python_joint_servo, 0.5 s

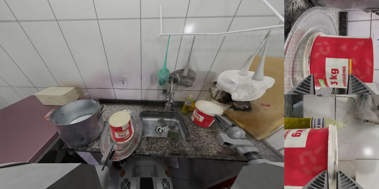R joints -110 -8 43 -106 -65 32 -12, 292 -517 316, 100 -9 -1, 1 0 100, 13. L joints 143 48 28 -139 -110 -48 -27, 108 204 247, 95 -4 -30, 30 -1 95, 54. Base. Camera -111 26 774, 84 0 -54, 0 -100 -1
right.servo_j([-1.918, -0.138, 0.743, -1.853, -1.141, 0.564, -0.205])
right.gripper.move(0.013)
left.servo_j([2.500, 0.835, 0.487, -2.430, -1.915, -0.841, -0.479])
left.gripper.move(0.054)
base.move(0.000, 0.000, 0.000)

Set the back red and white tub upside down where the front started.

right.servo_j([-1.931, -0.098, 0.757, -1.900, -0.910, 0.582, -0.064])
right.gripper.move(0.000)
left.servo_j([2.503, 0.836, 0.488, -2.431, -1.910, -0.843, -0.483])
left.gripper.move(0.056)
